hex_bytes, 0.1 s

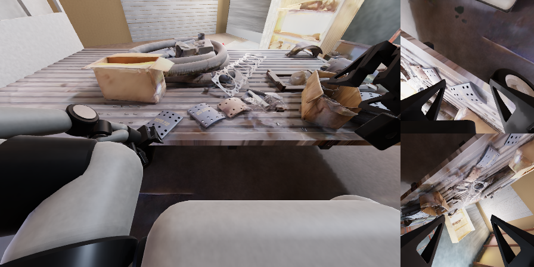R 316 142 261, -4 62 79, -85 -44 30, 89. L -191 427 339, 37 88 30, -84 46 -30, 89. Base. Camera 536, 0 72 70, 100 0 0

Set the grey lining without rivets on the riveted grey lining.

80080080080080080002275886C7CB8AC78876301A800800800
